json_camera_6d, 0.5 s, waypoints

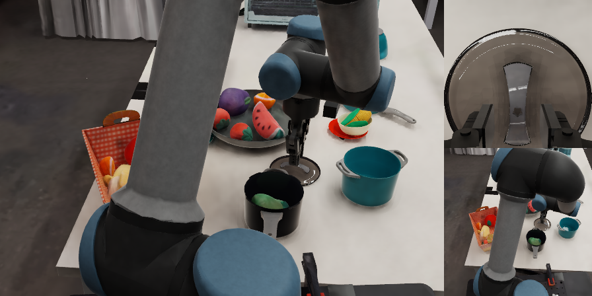R 162 11 1183, 0 82 57, -34 54 -77, 29. Camera 737, 0 -82 -57
{"arm": {"position": [0.162, 0.011, 1.183], "rotation": [0.939, 0.195, -0.284, -0.344, 0.540, -0.768], "gripper": 0.029}}

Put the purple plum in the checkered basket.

{"arm": {"position": [0.126, -0.081, 1.201], "rotation": [0.999, -0.024, 0.041, 0.047, 0.621, -0.782], "gripper": 0.085}}
